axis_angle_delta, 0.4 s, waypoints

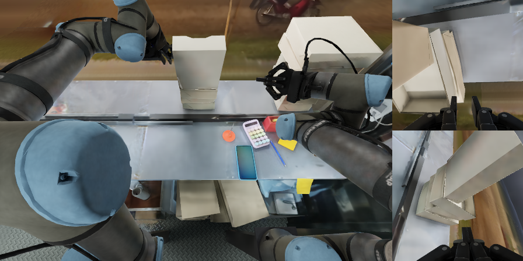R 556 -238 295, 60 68 -42, 58 -1 82, 0. L 715 127 257, 31 -16 -94, 13 98 -13, 24. Camera 89 -3 737, 49 1 -87, 0 -100 -1

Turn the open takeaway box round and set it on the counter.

right position: -3.3 -4.3 -0.5; rotation: 0.08 0.99 0.10 14.9; gripper: 0.0
left position: 5.8 -5.5 -4.3; rotation: 0.29 0.92 0.28 29.9; gripper: 5.5
